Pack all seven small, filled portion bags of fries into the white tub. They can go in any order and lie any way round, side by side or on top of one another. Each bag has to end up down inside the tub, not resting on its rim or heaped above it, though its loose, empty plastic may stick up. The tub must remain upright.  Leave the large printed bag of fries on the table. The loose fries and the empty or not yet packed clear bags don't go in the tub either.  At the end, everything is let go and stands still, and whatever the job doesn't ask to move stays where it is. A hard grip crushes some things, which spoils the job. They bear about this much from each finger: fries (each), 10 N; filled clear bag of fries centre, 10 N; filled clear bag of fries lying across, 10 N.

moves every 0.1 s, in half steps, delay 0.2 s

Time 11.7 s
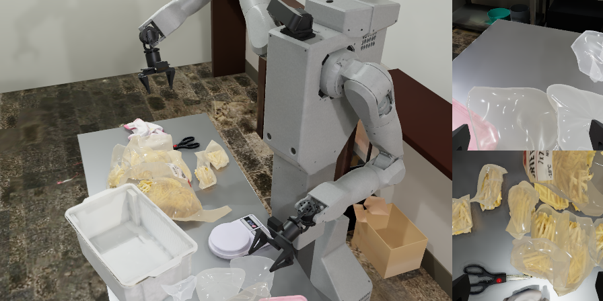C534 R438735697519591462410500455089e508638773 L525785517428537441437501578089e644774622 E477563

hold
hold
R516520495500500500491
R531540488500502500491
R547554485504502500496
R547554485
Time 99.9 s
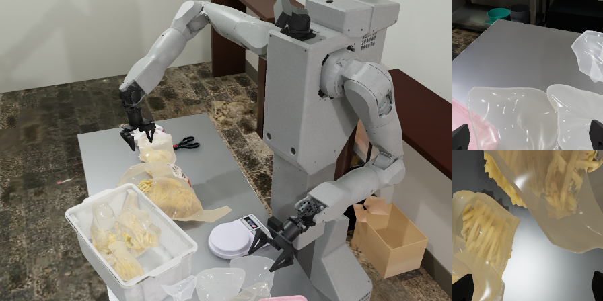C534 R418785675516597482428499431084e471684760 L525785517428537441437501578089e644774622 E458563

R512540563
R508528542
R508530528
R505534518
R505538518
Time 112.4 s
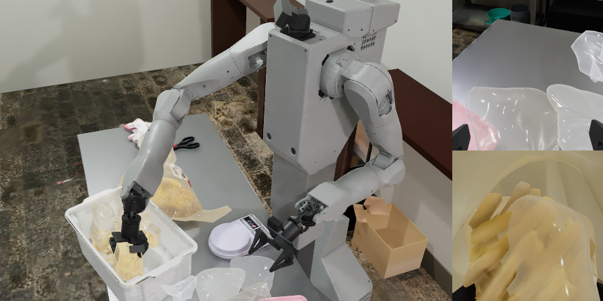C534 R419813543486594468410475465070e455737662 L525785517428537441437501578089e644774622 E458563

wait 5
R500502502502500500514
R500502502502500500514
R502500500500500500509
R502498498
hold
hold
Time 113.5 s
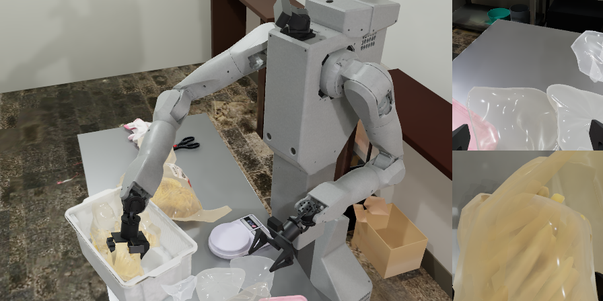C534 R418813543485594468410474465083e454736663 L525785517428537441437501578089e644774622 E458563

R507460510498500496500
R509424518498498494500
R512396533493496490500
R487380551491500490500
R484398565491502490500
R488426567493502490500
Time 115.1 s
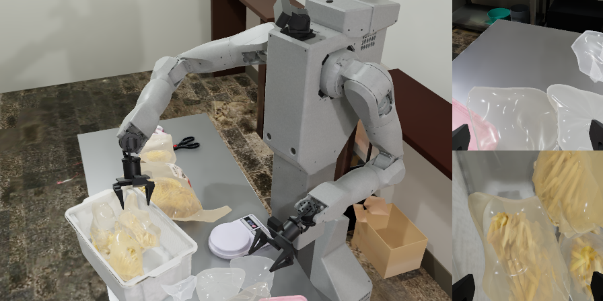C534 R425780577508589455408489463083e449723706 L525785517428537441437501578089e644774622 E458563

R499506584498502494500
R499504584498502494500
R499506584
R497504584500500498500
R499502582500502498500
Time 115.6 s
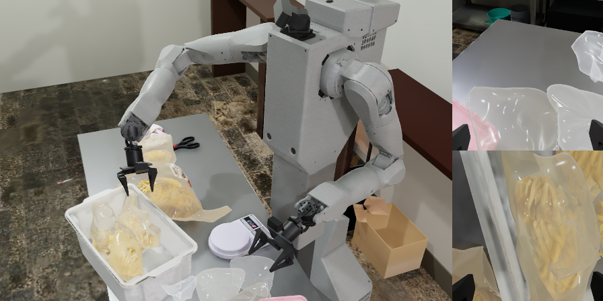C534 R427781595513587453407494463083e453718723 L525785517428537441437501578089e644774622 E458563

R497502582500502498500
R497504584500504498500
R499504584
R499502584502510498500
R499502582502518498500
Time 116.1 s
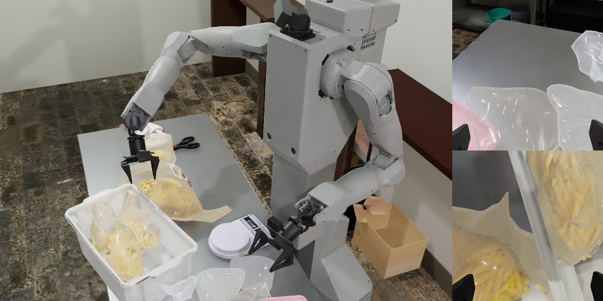C534 R427781613515586451407495464083e458709738 L525785517428537441437501578089e644774622 E458563

R499502582504528498500
R501504586504534498500
R501504584506538498500
R500504580506538496500
R500502572506538496500
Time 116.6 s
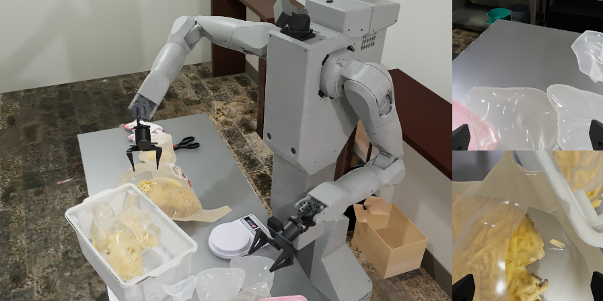C534 R427782631506586449401497484083e465697751 L525785517428537441437501578089e644774622 E458563

R502502566506538496500
R504504564506538496500
R503502562506538496500
R503502562506538496500
R501500560506538496500
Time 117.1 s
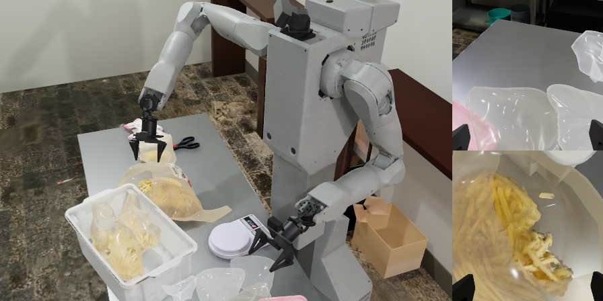C534 R427782646492587452402501519083e472685759 L525785517428537441437501578089e644774622 E458563

R501500556504538496500
R501500554504538498500
R501500554504538498500
R503500554504538496500e512458507
R501498554504538496500e512458505
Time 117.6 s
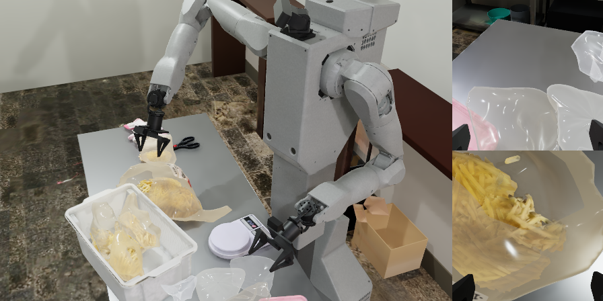C534 R427783659480590460414503551083e476676764 L525785517428537441437501578089e644774622 E458563

R503502562506542494500
R506506566506540494500
R501502560504538496500
R499498554502538496500
R499496556504538494500
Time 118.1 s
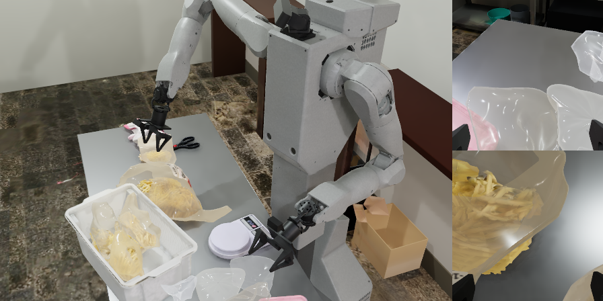C534 R428784672472592471436505577083e480668766 L525785517428537441437501578089e644774622 E458563

R500498562506538494500
R498498566504538494500
R496502570504538494500
R494504574506538496500
R490510575508528496500
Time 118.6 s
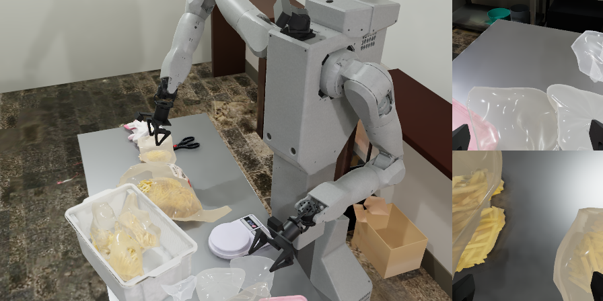C534 R429785688472595485469506595083e483662767 L525785517428537441437501578089e644774622 E458563

R490516573508518494500
R488528571508512494500
R492538569508510492500
R496528542506506494500
R493530526
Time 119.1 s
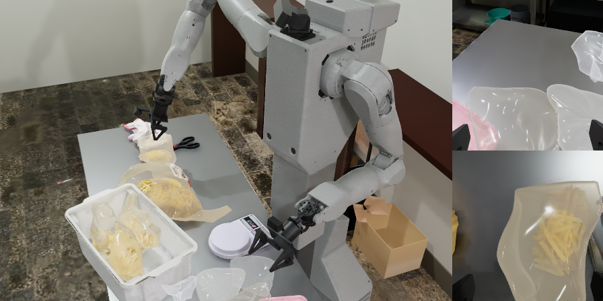C534 R427789703474596494484502599083e485660768 L525785517428537441437501578089e644774622 E458563

R493536516
R493542518
R497528516
R494520506
R492520502
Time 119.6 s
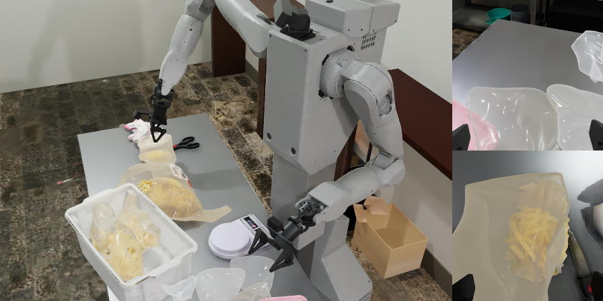C534 R426797710476597497486500599083e484663768 L525785517428537441437501578089e644774622 E458563

R492522500
R496520500
R496518500
R496516504e502520504
R494516502e502520504
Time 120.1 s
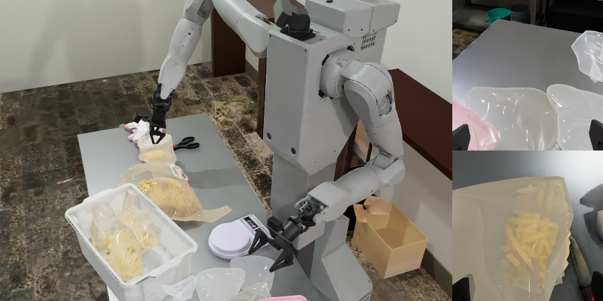C534 R424801710476597497486500599083e482666767 L525785517428537441437501578089e644774622 E458563

R490512497
R483500491
R492498496
R494498498
R496498498
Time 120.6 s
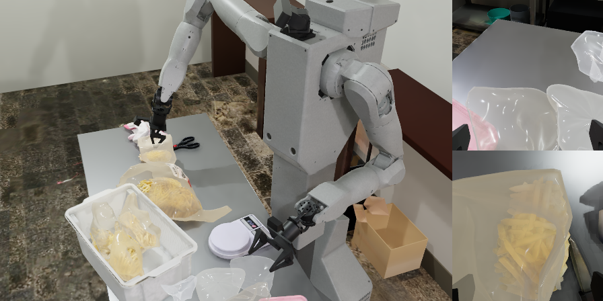C534 R424805712476597497487500599083e482670767 L525785517428537441437501578089e643774622 E458563

R496498498
R496498500
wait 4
R490520499
R482542499500498502500
R480560495
R485562491
R496544498
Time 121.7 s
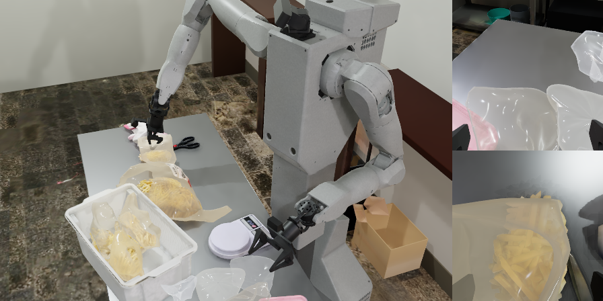C534 R420809711474597497486500599083e480673767 L525785517428537441437501578089e643774622 E458563

R498538500
R498536500
R494536506
R500532504
R504526498
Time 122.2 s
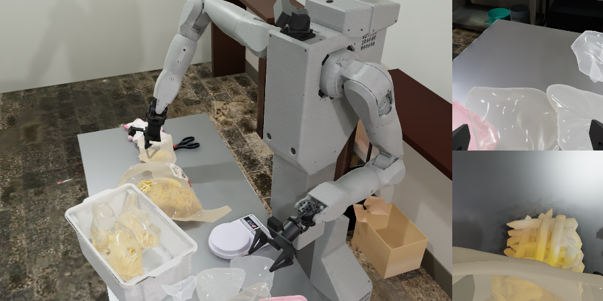C534 R417818711474597496486500599083e477681764 L525785517428537441437501578089e643774622 E458563

R504522498
R502520502
R502520504
R502520504
R502520502
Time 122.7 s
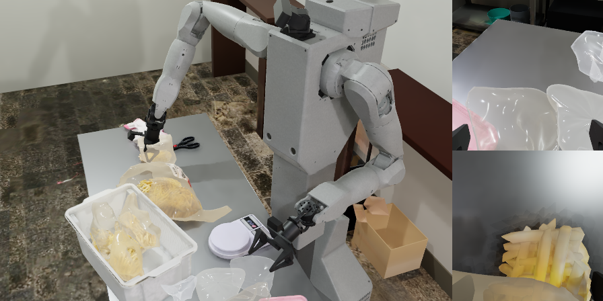C534 R416823710475597496486500599083e475686763 L525785517428537441437501578089e643774622 E458563

R504514504
R506508504
R506504504
R506504504
R506504504
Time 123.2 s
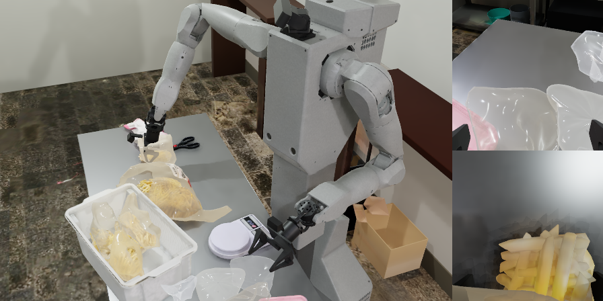C534 R415825710475597496486500599083e475688762 L525785517428537441437501578089e643774622 E458563

R504504504
R504502502
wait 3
R500500500500498500495
R500500500500498500495
R500500500500500500495
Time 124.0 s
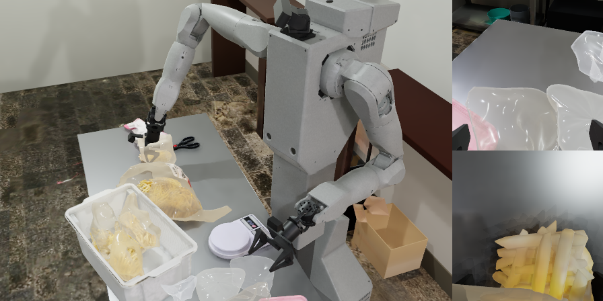C534 R416826710475597497486500599082e475688762 L525785517428537441437501578089e644774622 E458563

R500500500500500500495
R502500500500500500495
R500500500500500500495
R500500502500500500495
R500500500500500500495
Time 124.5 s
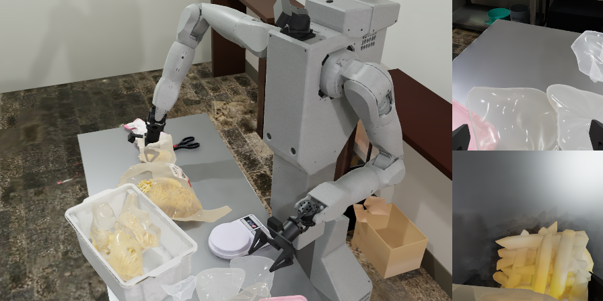C534 R416826710475597496485500599072e475688762 L525785517428537441437501578089e643774622 E458563

R500500500500500500495
R500500502500500500495
R500500500500500500495
R500500500500500500508
hold
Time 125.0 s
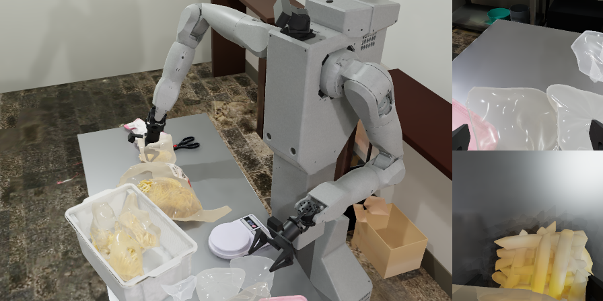C534 R416826710475597496485500599069e475687762 L525785517428537441437501578089e644774622 E458563

R500462500
R500426500498500504500
R497392486496492508500
R479370483499486512500
R475380455499476514500
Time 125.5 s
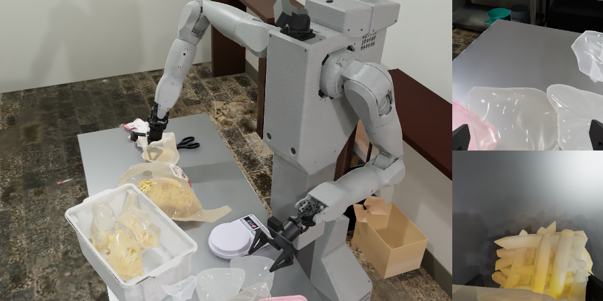C534 R420820708476597494483501599069e476683763 L525785517428537441437501578089e644774622 E458563

R484398433497470512500
R490416430497466510500
R494426426494462508500
R492452458496478506500
R489476491500494504500
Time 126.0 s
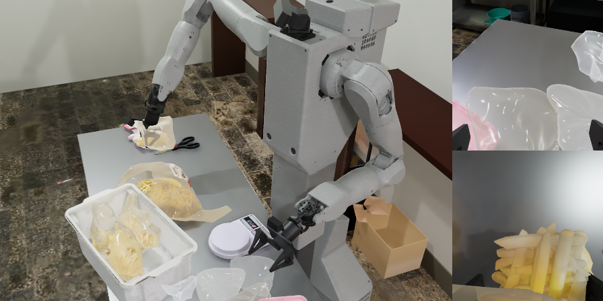C534 R417796696469594486460501592069e481670767 L525785517428537441437501578089e643774622 E458563

R490492507
R496496502
R494494502
R494494502
R496496502
R496496502
R496496500
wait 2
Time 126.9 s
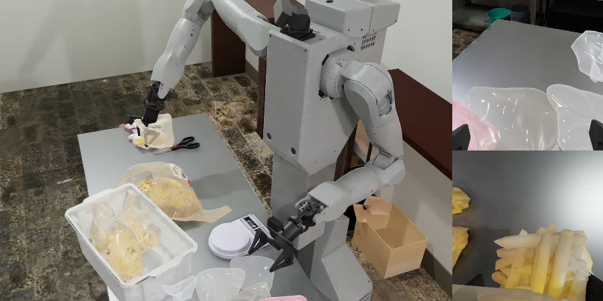C534 R416792692468593483454501589069e481669767 L525785517428537441437501578089e643774622 E458563

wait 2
R499478478498486502500
R497456454496470504500
R494440438494462506500
R492440438494462508500
R499448446496462504500
R499452446498462502500
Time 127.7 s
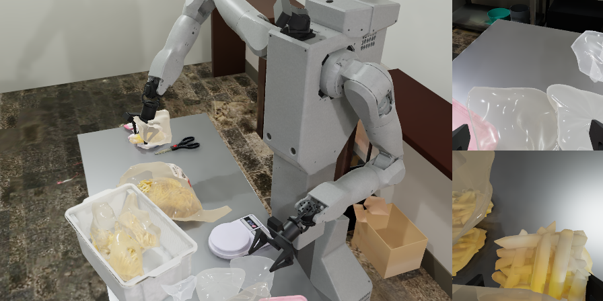C534 R415784684470592475437501578069e482667767 L525785517428537441437501578089e643774622 E458563

R497456442496462504500
R496462436496462504500
R500472434496462500500
R498476430496462500500
R496484428496462500500
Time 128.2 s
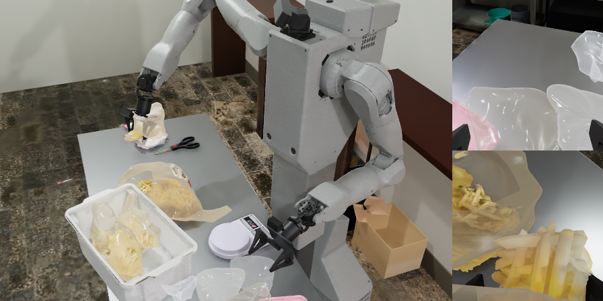C534 R414772672477591465415499553069e481667766 L525785517428537441437501578089e643774622 E458563

R498488428498462500500
R498494424498462500500
R499498420498462498500
R497502418496462498500
R497502418496462500500
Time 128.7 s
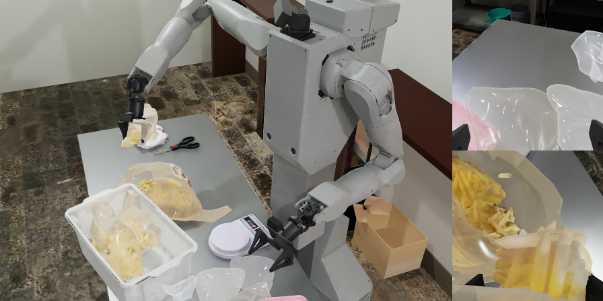C534 R413768656490590458402499521069e474677762 L525785517428537441437501578089e643774622 E458563

R499502418498462500500
R499498414498462498500
R497496410496462498500
R495496408496462500500
R495494410498464502500e464580426
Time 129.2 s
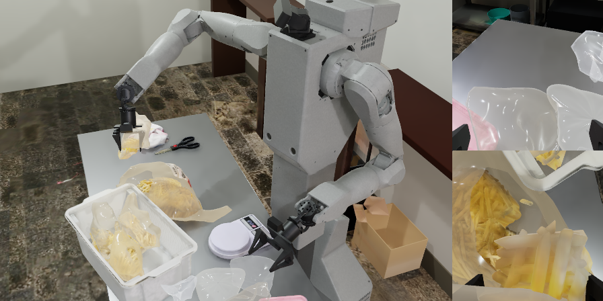C534 R412769639506591459401501488069e465694751 L525785517428537441437501578089e643774622 E458563

R497494410498466502500e466574422
R503500410498468500500
R507510415502468498500
R499496410500470500500
R493486408500474502500
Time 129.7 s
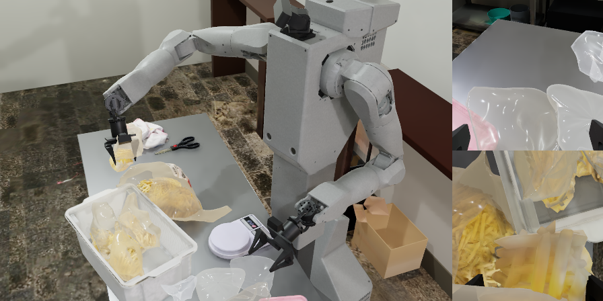C534 R411769622516592464408500460069e456710735 L525785517428537441437501578089e644774622 E458563

R493486410500476504500
R497490412500476504500
R501494412502482502500
R501494412502492502500
R499494412502496504500
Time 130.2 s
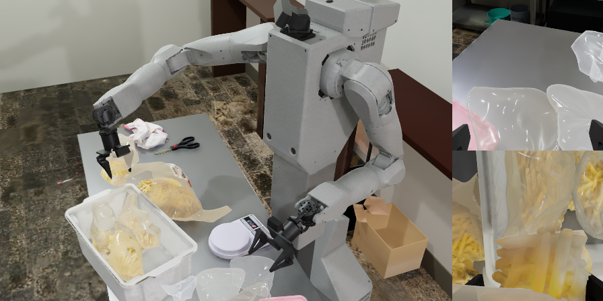C534 R409769603521593470419500442069e449717715 L525785517428537441437501578089e644774622 E458563

R499498416504496504500
R499510418504498504500
R501518420502498504500
R504538434504498504500
R503552444504498504500
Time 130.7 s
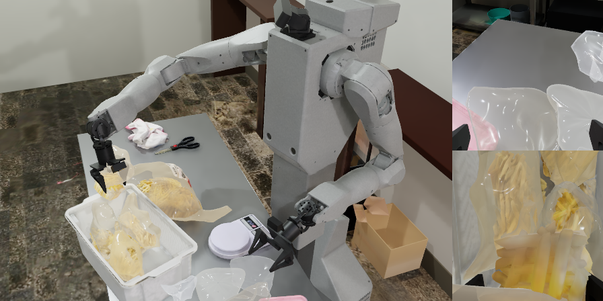C534 R407770585519595475420500440069e446720697 L525785517428537441437501578089e644774622 E458563

R504564462506498502500
R505568474506498502500
R507572486504498504500
R508576492504498504500
R510552497
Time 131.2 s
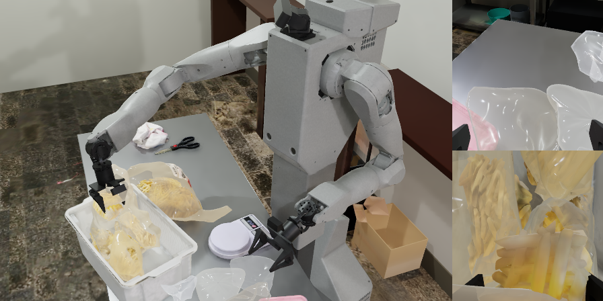C534 R406784576515597479420500440069e446725684 L525785517428537441437501578089e644774622 E458563

R510546497
R508542496
R504540494
R508532496
R512530495
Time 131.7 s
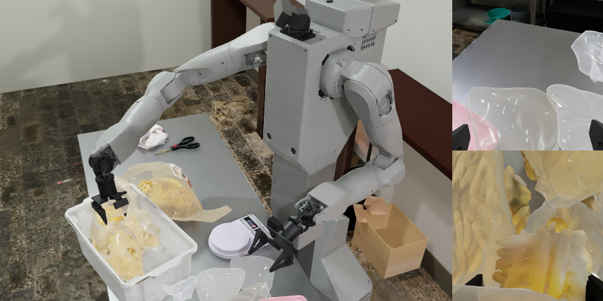C534 R406796576514597481420500440069e448729682 L525785517428537441437501578089e644774622 E458563

R510526495
R508524496
R508522496
R508520496e512518493
R508520496
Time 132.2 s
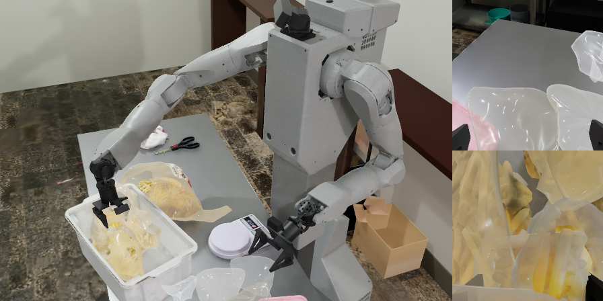C534 R406802576514597481420500440069e450731681 L525785517428537441437501578089e644774622 E458563

R512522495
R512518497
R510510495
R508504496
R506502496
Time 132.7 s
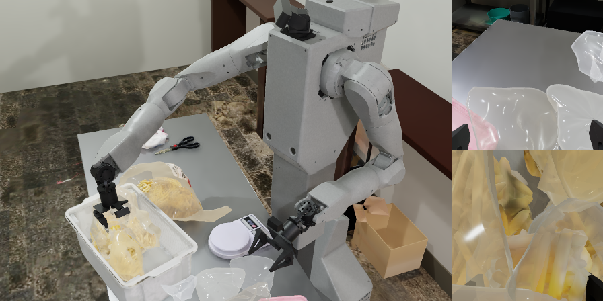C534 R407805576514597481420500440069e451733680 L525785517428537441437501578089e644774622 E458563

R506504496
R506502496
R506502496
R504502498
hold
hold
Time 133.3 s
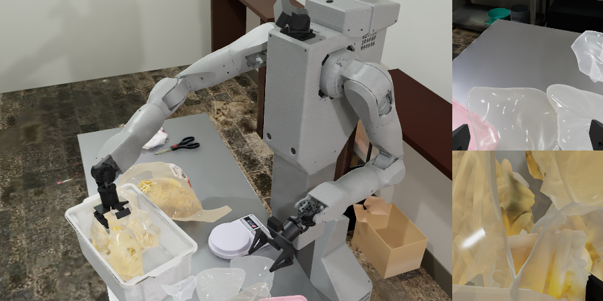C534 R407806576515597481421500439069e451734679 L525785517428537441437501578089e644774622 E458563

hold
R500500500500500500514
R500498500500500500514
R500500500500500500509
hold
hold
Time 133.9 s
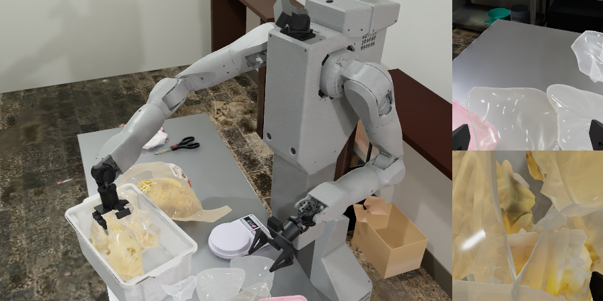C534 R407806576515597481421500439082e451734679 L525785517428537441437501578089e644774622 E458563

hold
R496472504
R494444508
R489406513
R473380520
R474370530
R484374535
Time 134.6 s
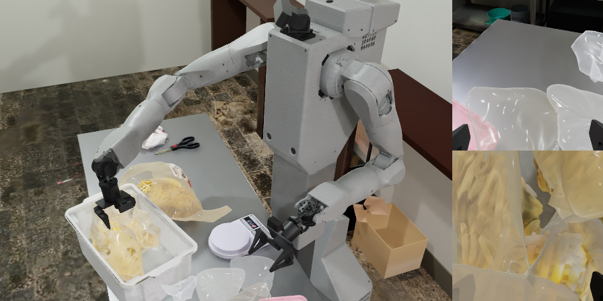C534 R409796576516597482422501437082e449731682 L525785517428537441437501578089e644774622 E458563

R503388550
R511396561
R514416563
R509434556
R504464532
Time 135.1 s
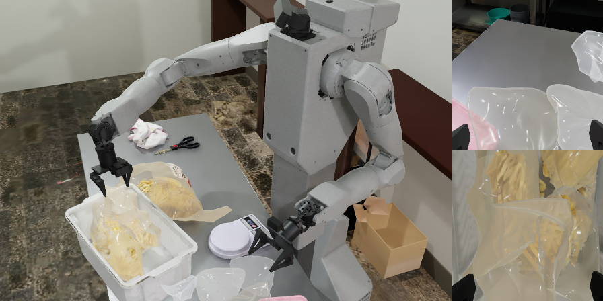C534 R409768585515597481422500438082e445720693 L525785517428537441437501578089e644774622 E458563

R503486514
R498498506
hold
hold
hold
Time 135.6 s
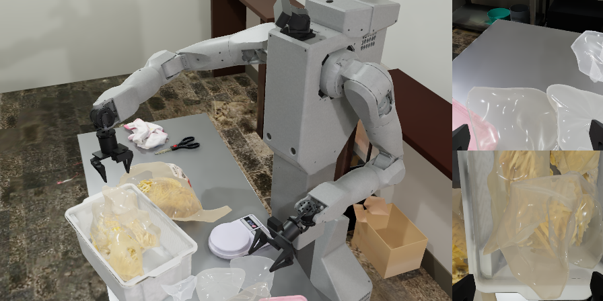C534 R409761591514597481421499439082e445716701 L525785517428537441437501578089e644774622 E458563

hold
hold
hold
hold
hold
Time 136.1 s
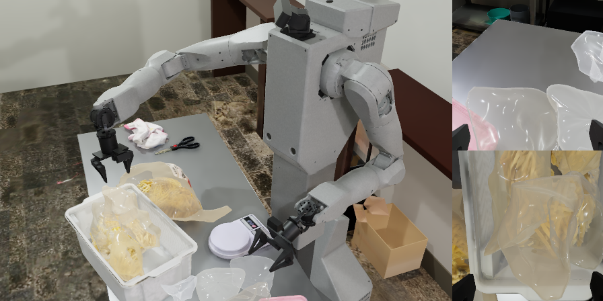C534 R409761591514597481421500439082e445716701 L525785517428537441437501578089e644774622 E458563

hold
hold
hold
hold
hold
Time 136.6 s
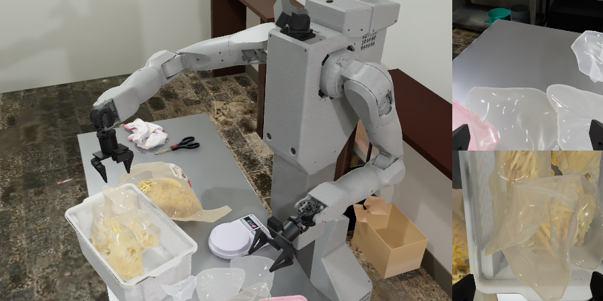C534 R409761591514597481421500439082e445716701 L525785517428537441437501578089e644774622 E458563

done
